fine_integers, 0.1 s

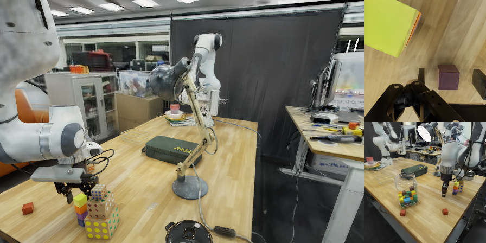R 436 74 23, -2 0 -100, -46 89 1, 65. Camera 155 -488 490, 83 46 -30, 49 -87 2
43599,7401,2285,7357,-30344,-41,6519

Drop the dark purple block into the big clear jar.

43922,7474,1957,7583,-30425,-19,6474
